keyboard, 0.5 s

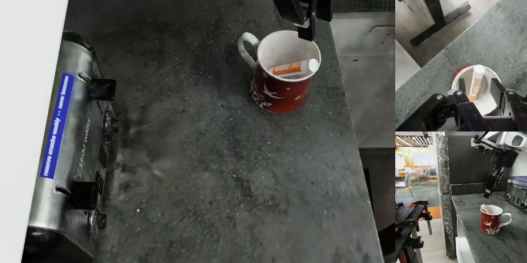R 151 395 361, 25 95 -20, -65 1 -76, 39. Camera 558, 0 89 46, 100 0 0

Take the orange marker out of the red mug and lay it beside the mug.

> d1 f2 s1 x1
